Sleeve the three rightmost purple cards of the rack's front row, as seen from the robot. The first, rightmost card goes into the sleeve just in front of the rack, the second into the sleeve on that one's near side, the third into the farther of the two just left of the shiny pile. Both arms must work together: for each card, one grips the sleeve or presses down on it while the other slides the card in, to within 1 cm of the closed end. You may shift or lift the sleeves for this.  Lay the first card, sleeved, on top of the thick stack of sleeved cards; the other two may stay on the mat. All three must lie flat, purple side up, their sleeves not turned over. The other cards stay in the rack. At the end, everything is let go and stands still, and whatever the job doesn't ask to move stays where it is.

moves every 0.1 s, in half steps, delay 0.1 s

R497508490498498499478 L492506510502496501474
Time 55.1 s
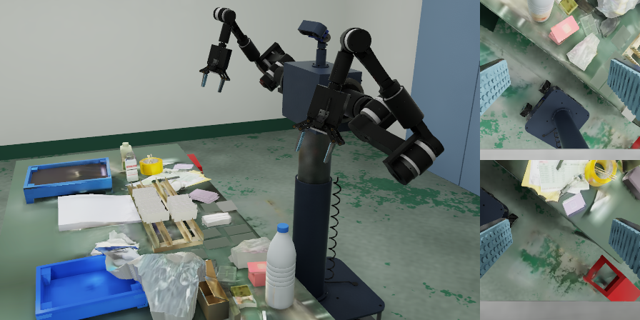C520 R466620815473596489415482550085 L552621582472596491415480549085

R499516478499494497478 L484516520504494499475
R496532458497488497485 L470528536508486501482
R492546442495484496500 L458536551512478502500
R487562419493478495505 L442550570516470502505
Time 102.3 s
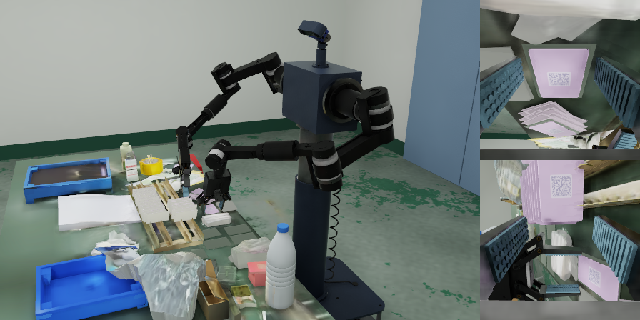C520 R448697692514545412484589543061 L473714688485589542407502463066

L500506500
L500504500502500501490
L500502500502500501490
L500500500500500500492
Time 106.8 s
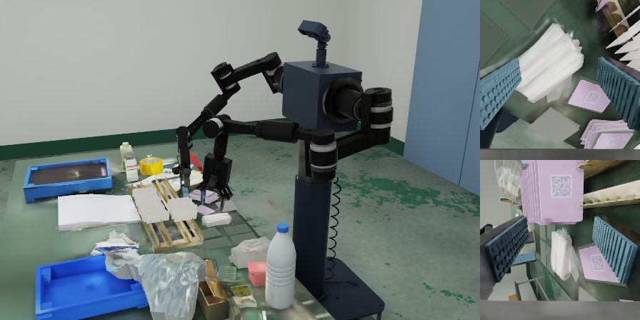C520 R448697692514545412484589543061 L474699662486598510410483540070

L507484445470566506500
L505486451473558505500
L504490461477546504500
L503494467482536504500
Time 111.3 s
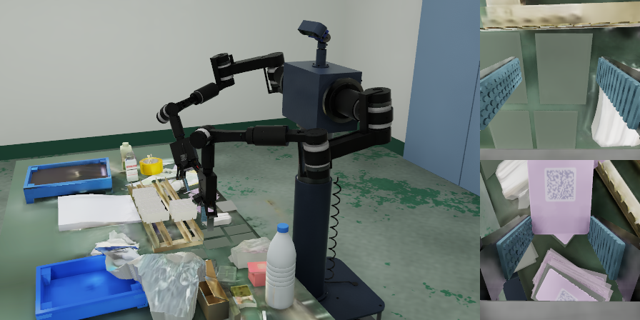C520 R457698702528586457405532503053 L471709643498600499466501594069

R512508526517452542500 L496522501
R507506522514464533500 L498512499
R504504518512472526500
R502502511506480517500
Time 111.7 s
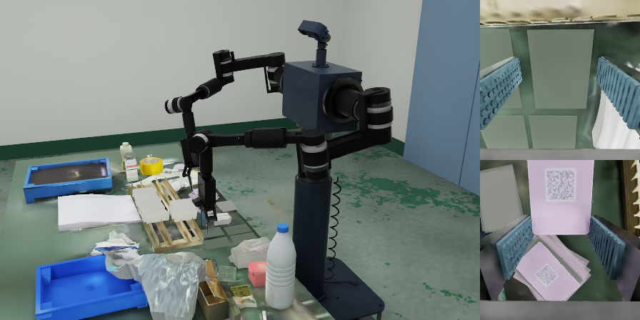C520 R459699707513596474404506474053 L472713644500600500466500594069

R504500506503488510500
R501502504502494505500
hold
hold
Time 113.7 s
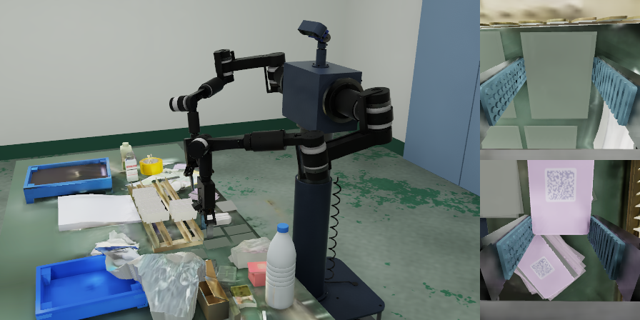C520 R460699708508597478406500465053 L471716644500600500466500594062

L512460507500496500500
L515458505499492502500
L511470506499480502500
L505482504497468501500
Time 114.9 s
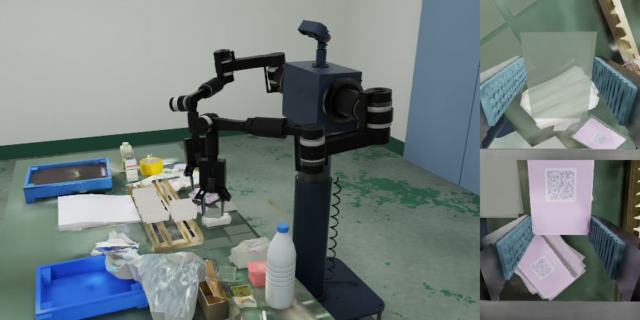C520 R460700708508597478406500465053 L477701653500600494400501509062

R517498459502502501500 L505488515497450501500
R522500444 L503490514499460502500
R523512449503500499500 L505498510500472500500
R521522459 L505506508499484497500
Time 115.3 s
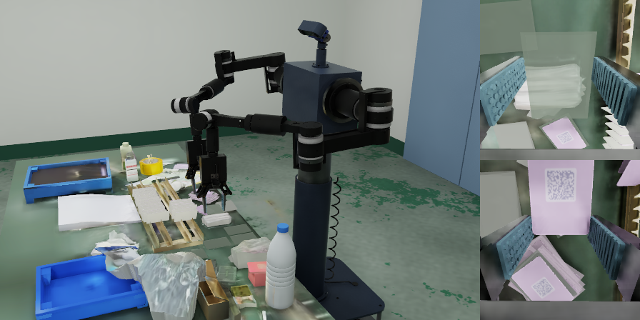C520 R463699699507597479406500466053 L477699656501600493404499471062

R517520472 L498512512500492500500
R509514482 L495514515
R503506491 L497506508
hold
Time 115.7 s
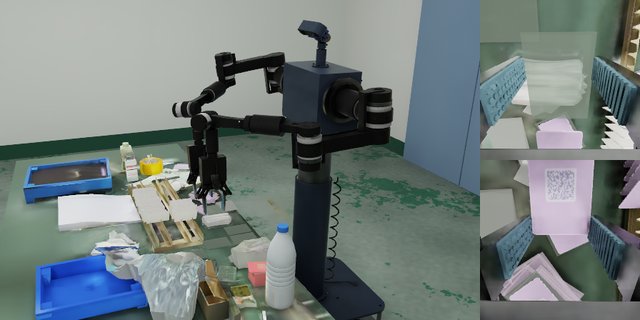C520 R465702694507598479406500467053 L477701658502600493406500466062

hold
hold
R500498494502498501500
R498494487504498499500
R502494482
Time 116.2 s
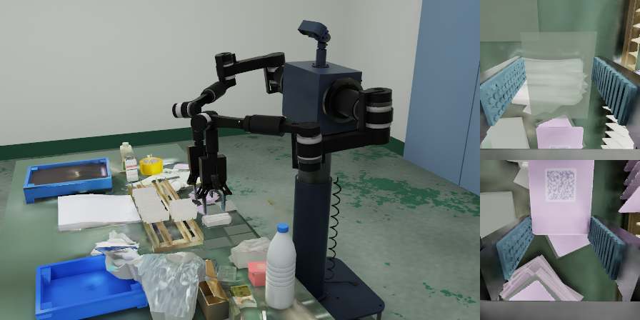C520 R465703693508598480406501466053 L477701658502600493406500466062

R507498481
R513502475
R513502471
R513502471
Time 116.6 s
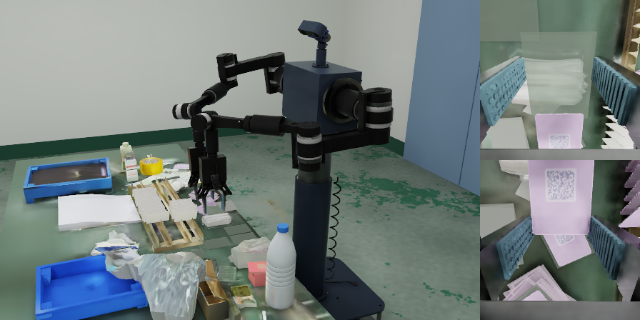C520 R467703688508598482406502466053 L477701658502600493406500466062

R512500473
R511498474
R510498478
R510498472
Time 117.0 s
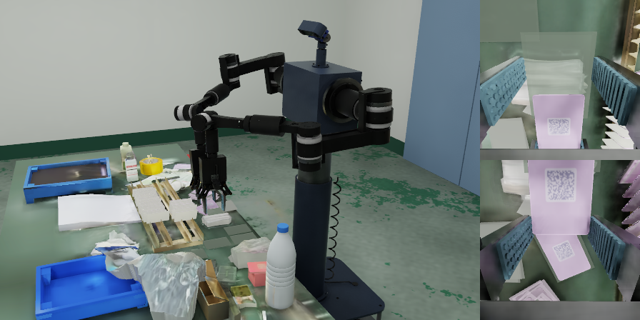C520 R469703684508598482406501466053 L477701658502600493406500466062

R512496466
R513496471
R510498478
R507500488500498500514
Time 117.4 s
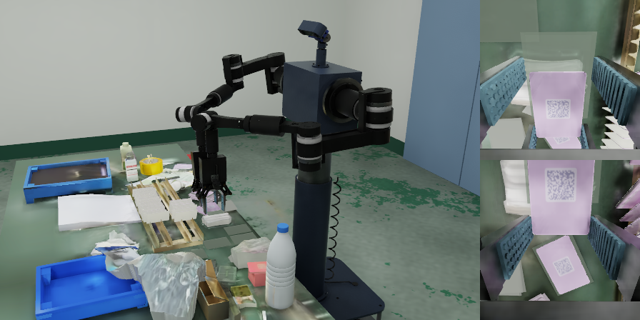C520 R471702677508598482406502466053 L477701658502600493406500466062

R504500495500498500512
R495506515498500499510
R488512532
R486512533496502499500
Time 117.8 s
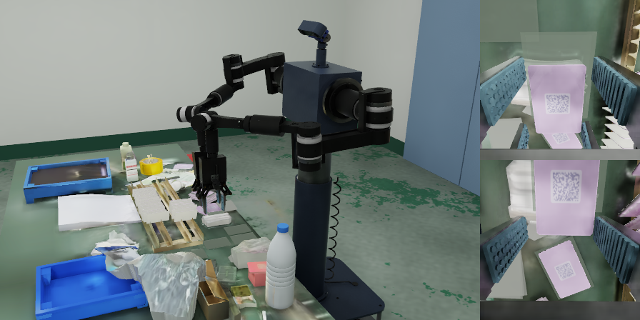C520 R471702677509598481407501464063 L477701658502600493406500466062

R486510527
R493506514
R499500504
hold
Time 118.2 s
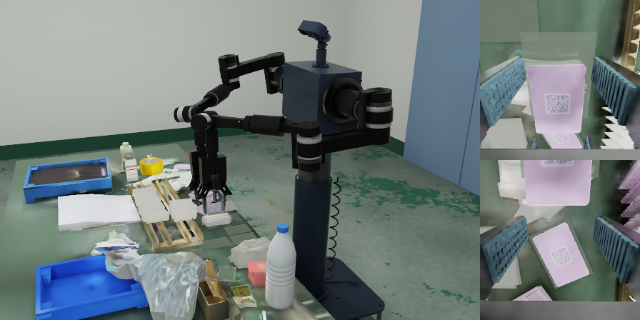C520 R469704682509597479406501465063 L477701658502600493406500466062

hold
hold
R501500496500500500478
R505500493500498500478
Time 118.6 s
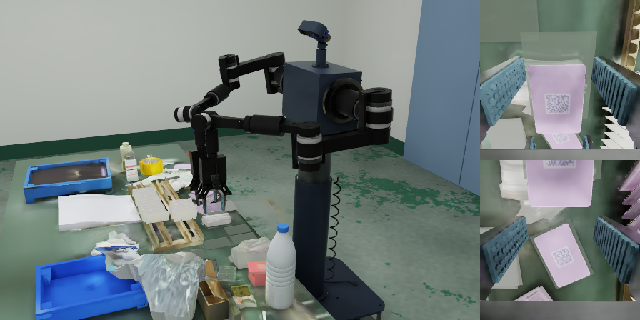C520 R469704682509597479406501465060 L477701658502600493406500466062

R508498484500498500484
R510494474
R511494470500500500505
R513496471
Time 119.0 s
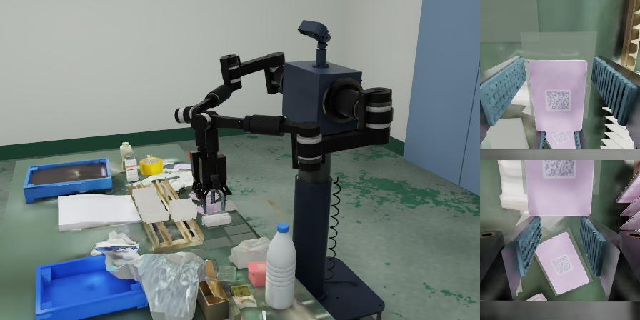C520 R470704678509597479406501465038 L477701658502600493406500466062

R509498482
R506498489
R502500494
R501500498
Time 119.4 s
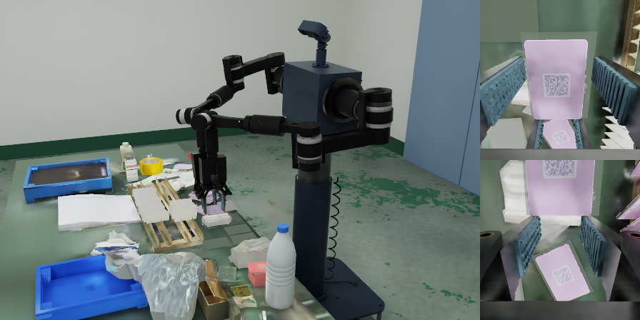C520 R472704675509597480406501465038 L477701658502600493406500466062

hold
hold
R495498513
R489496526
R481484551500500500533 L499502497500508500500
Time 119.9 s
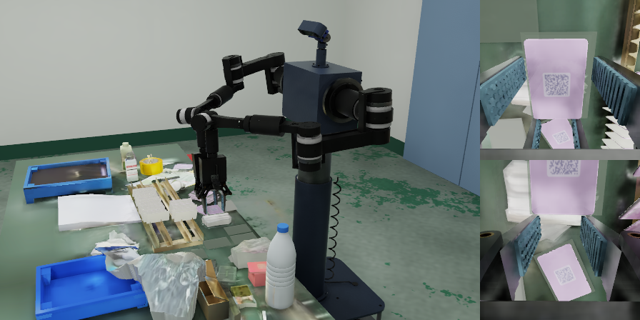C520 R472703676509597479407501465039 L477701658502600493406500466062

R476474572500502500533 L498504495500514500500
R468462595500502500523 L497504490500528500500
R465452608500500500506 L497506486503544499500
R462452605 L496508482503552499500
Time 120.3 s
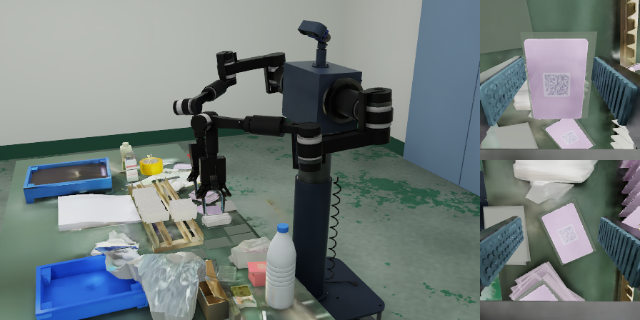C520 R467697693510597479407502465070 L476702657501600493401500483062

R468456595 L496510482503558499500
R475464574 L496510482503560497500
R481472559 L496510482503558497500
R487482540 L496510482504558499500
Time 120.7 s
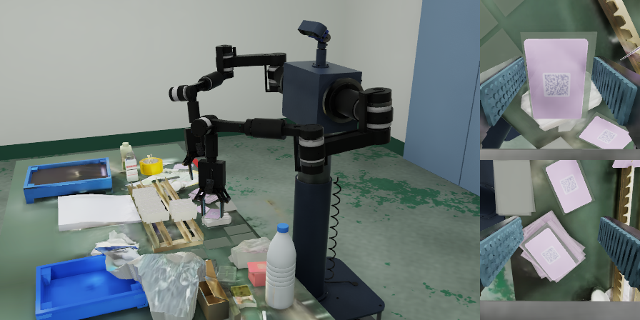C520 R461688711509597480406502465070 L476704654500600495405502530062

R491488524 L495510479504560499500
R496494511 L495508479503560499500
L495508479503558499500
L496510482503554499500
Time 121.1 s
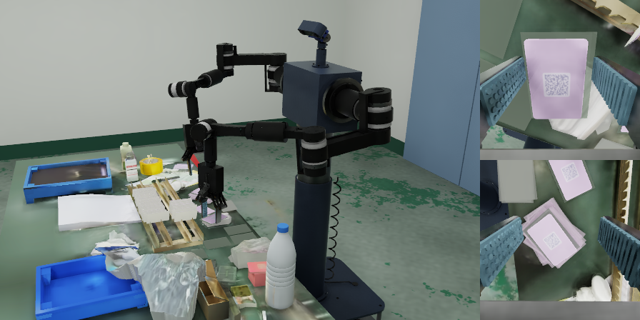C520 R460686715509597480406502465070 L475705650500600498430501571062

L495510483503550499500
L497508486503540499500
L498508489503530499500
L493520491500520500500
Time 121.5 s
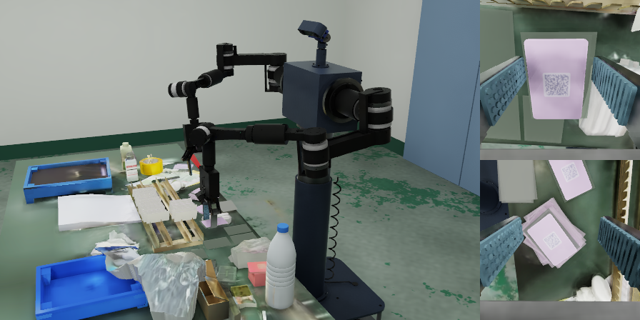C520 R460686715509597480406502465070 L474707646500600499460501591062

L488532493500510500500
L489534496
L492530499
L497520501
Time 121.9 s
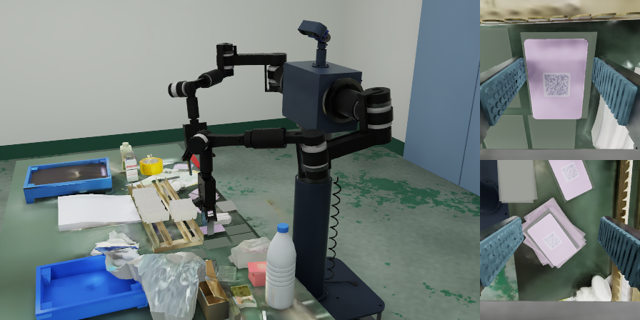C520 R460686715509597480406502465070 L472713644500600500466500594062

L500514500
L499502497500500500514
L497490497500500500510
L498480499500500500507
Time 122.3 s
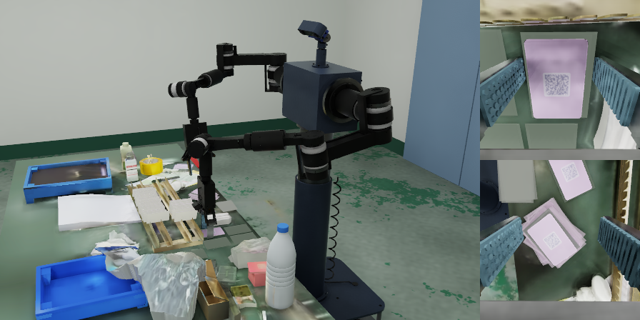C520 R460686715509597480406502465070 L471716644500600500466500594067

L500472500
L507448498
L512428496
L527416491
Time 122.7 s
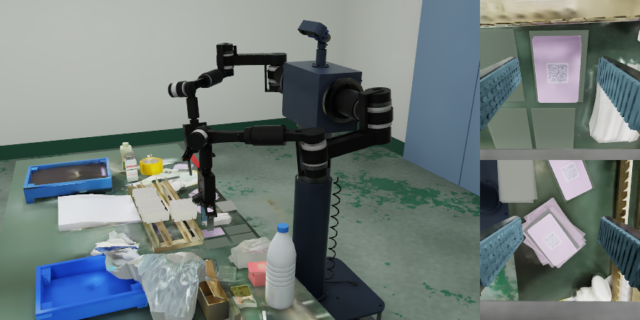C520 R460686715509597480406502465070 L472707644500600500466500594070

L541412487
L535426485
L528440487
L518460492
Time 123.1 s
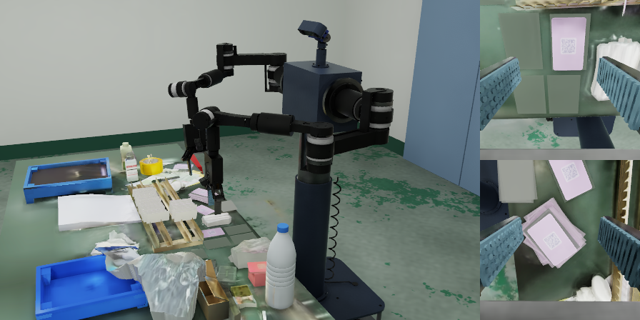C520 R460686715509597480406502465070 L479690642500600500466500594070

L510476495
L505490498
hold
hold
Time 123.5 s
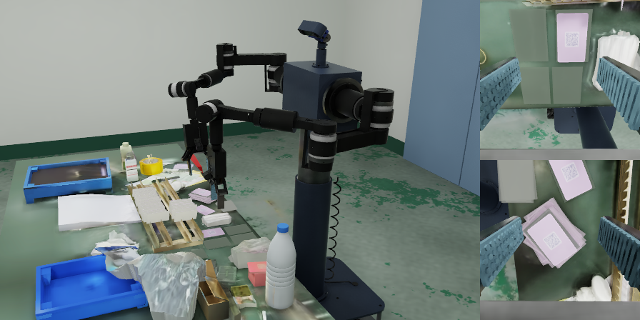C520 R460686715509597480406502465070 L481686641500600500466500594070

hold
hold
hold
hold
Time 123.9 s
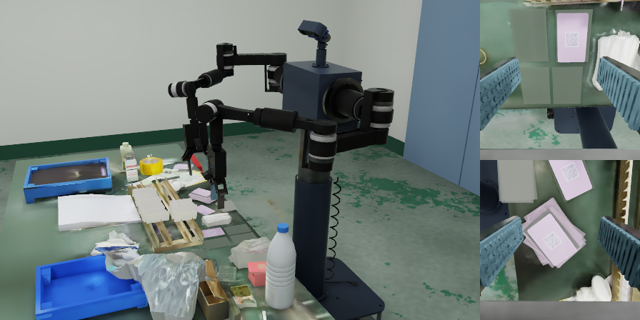C520 R460686715509597480406502465070 L481686641500600500466500594070

hold
hold
hold
hold
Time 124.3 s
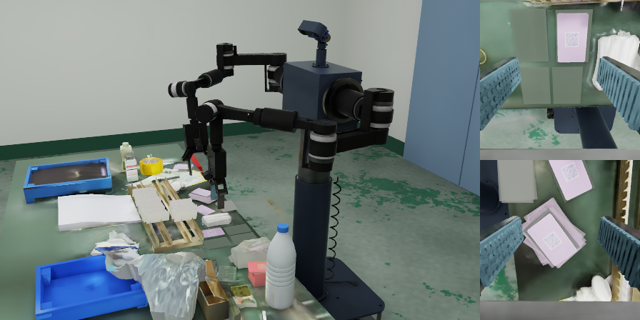C520 R460686715509597480406502465070 L481686641500600500466500594070

hold
hold
hold
hold
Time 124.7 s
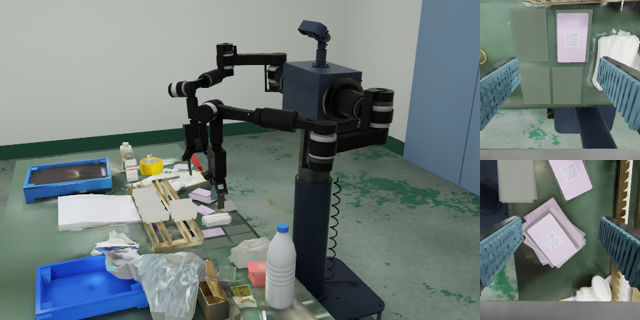C520 R460686715509597480406502465070 L481686641500600500466500594070

done
